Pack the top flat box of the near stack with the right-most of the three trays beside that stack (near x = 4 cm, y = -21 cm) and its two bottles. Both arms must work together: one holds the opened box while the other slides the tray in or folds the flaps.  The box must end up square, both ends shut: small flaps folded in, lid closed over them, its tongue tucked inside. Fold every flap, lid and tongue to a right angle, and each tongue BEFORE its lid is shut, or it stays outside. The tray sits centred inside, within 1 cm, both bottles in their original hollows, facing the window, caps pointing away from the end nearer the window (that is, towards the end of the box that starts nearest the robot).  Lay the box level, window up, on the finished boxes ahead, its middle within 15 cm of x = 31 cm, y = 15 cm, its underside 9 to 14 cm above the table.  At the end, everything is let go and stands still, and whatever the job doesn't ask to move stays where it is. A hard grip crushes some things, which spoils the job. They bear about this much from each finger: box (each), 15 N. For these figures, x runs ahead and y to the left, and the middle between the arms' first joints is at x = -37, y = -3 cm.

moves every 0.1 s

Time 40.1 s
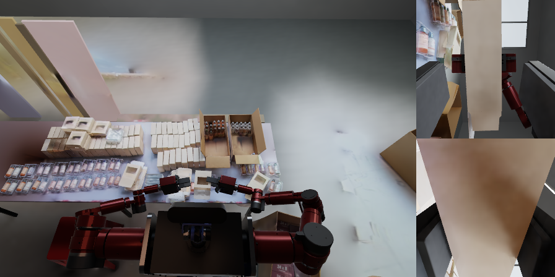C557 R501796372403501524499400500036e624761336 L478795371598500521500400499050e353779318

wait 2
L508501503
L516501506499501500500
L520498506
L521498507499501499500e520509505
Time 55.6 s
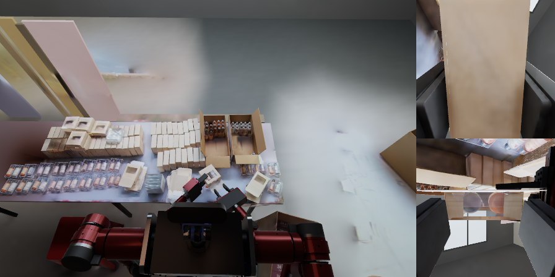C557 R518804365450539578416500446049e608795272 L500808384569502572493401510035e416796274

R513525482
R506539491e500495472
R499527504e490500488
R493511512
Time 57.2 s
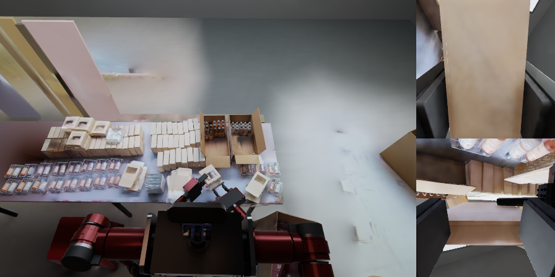C557 R518810366450539577417501445049e606795271 L500808384569502572492401510035e416796274

R505511495
R504520497
R498514505
R493505512
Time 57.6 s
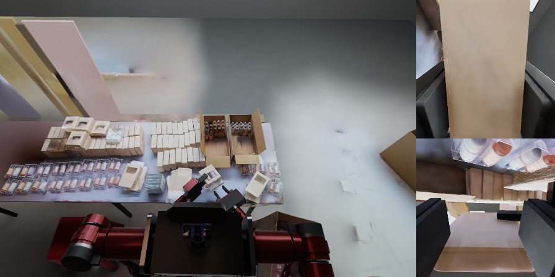C557 R518815367449539577417502444049e606795269 L500808384569502572492401510035e416796274

R493492510
R496484505e494501504
R496484504e494501504
R495487505
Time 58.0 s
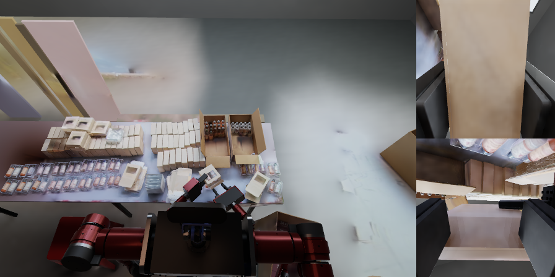C557 R516810369449539577417502445049e604795273 L500808384569502572492401510035e416796274

R494489507
R494491508
R494494508
R495496507
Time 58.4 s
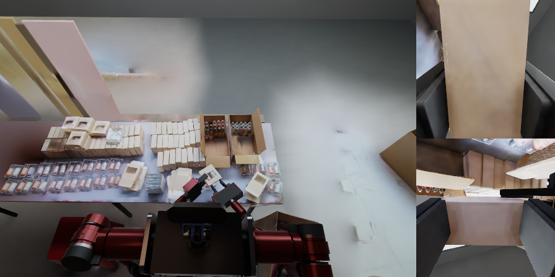C557 R514807373449539577417502444049e602796277 L500808384569502572492401510035e416796274

R496499506
R497500504
R505492492
R512484481
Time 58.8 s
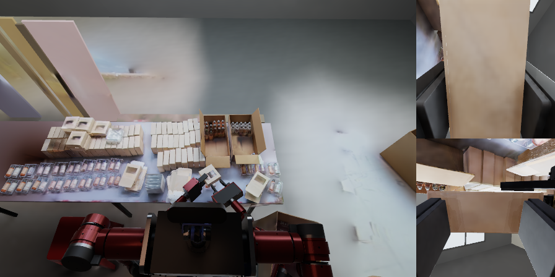C557 R515804371449538577417502445049e602796277 L500808384569502572492401510035e416796274

R509490487
R503498496e499500492
Re497500495
hold
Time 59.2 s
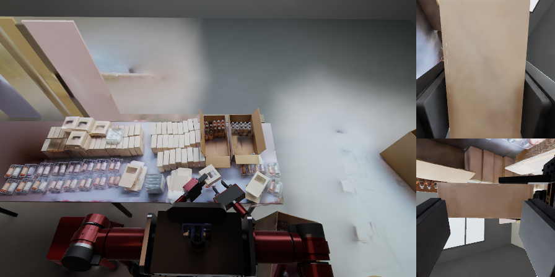C557 R516803369449538577417502444049e603796274 L500808384569502572492401510035e416796274

hold
hold
hold
hold
R507501498 L477496510498496504500
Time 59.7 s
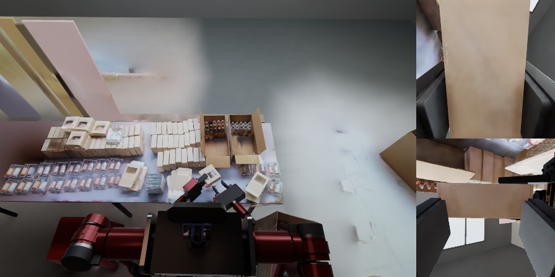C557 R517803369449538577417502444049e603795273 L499807385568503573494401510035e416796274

R515500496 L455492521496492508500
R518501494 L449491524496490508500
R518501494 L449491526497490508500
R519501494 L453492531497490508500
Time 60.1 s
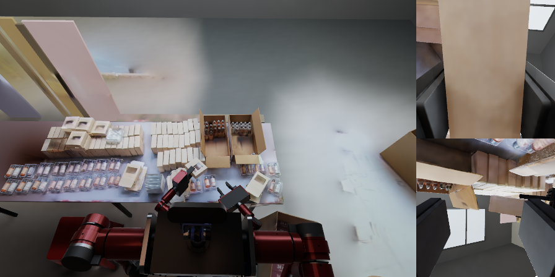C557 R524803367449538577417502444049e609794270 L478805396556516581504401516035e411797276

R519501494 L457493535496490509500
R511501496e505497488 L462494540496490509500
R503501499e498499492 L466494545497490508500
L469496546497490508500e520492533
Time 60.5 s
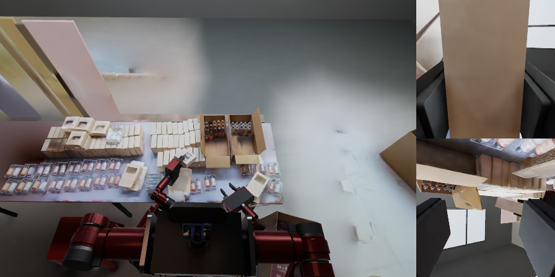C557 R527803365449538577417502444049e612793267 L462804413540528587515404524035e413796287

L471496546497490508500e521490535
L480500535498493505500
L487504525499497503500
L492510518
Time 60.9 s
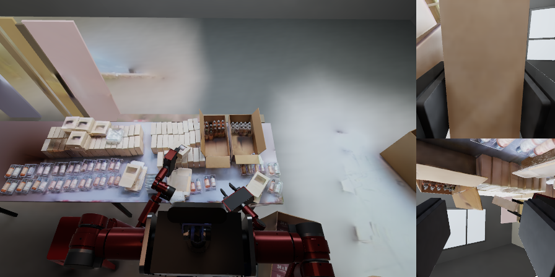C557 R527803365449538577417502444049e612793267 L454806426531533589520406528035e417794297

L494512515
L496508507
L498502502
hold
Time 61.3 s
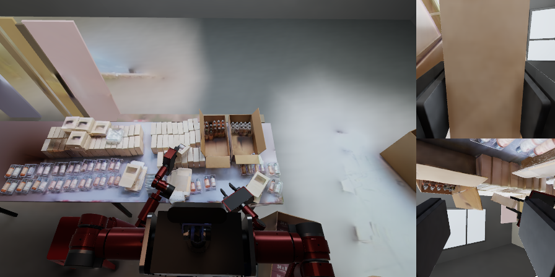C557 R527803365449538577417502444049e612793267 L453808429531533589520406528035e416793300

hold
L500501500497500502524
L500502500493500504524
L500500500493500504511
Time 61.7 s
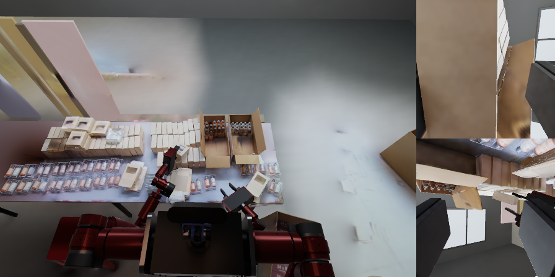C557 R527803365449538577417502444049e612793267 L453810429529540587523409534059e416793302

L500500500493500504500
L500501500493500505500
L501499501493500505500
L497499494496500503500e494501504
